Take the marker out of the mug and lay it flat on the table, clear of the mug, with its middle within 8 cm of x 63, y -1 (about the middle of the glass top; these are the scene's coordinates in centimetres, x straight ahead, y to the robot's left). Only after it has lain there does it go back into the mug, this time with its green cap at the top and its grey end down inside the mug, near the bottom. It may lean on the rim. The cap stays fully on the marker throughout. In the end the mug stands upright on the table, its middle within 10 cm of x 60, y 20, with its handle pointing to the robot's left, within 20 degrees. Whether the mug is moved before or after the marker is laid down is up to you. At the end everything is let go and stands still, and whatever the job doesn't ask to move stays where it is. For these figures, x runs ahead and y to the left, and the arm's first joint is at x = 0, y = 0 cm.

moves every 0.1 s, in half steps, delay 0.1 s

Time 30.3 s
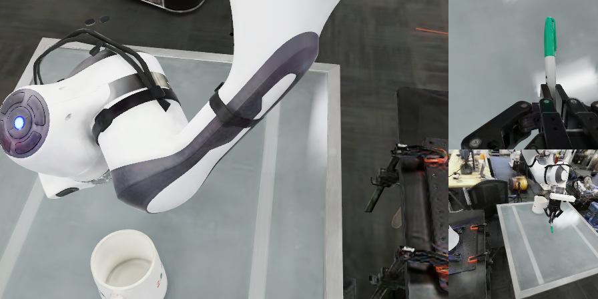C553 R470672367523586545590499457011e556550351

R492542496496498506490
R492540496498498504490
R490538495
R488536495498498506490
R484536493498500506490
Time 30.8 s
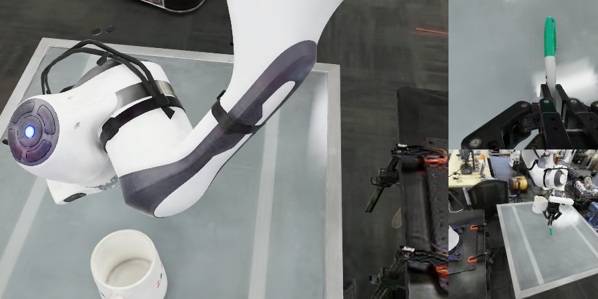C553 R471677368523586545591498458011e555552351

R484532493498500508490
R485528491498500508490
R483526491498500508490
R485522491498500506490
R485520491498500506490
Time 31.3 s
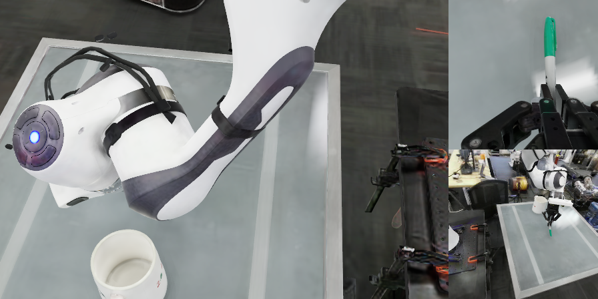C553 R471679368523586545591498459011e554553351

R485518491498500506528
R484518493498500508528
R484518493498500508527
R486516493498502506517
R492512496500502504509
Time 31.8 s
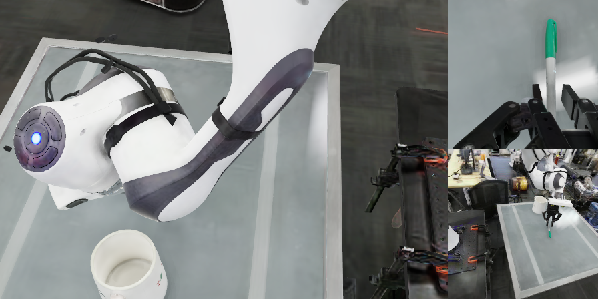C553 R470680367521587544591499459038e554553351

R494506498
R496502500
hold
hold
hold
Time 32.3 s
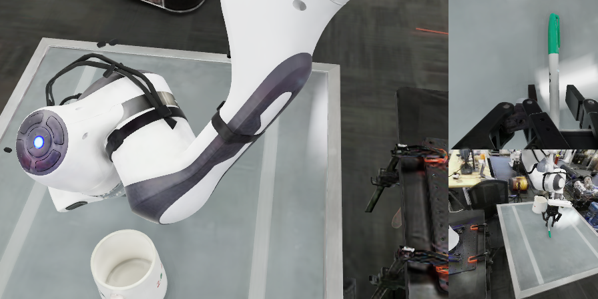C553 R469681367520588544591500459038e554554351

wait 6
R502482500496500502500
R504464502492500504500
R506454508477500509500
R513450513463500516500
R525460518451500517500
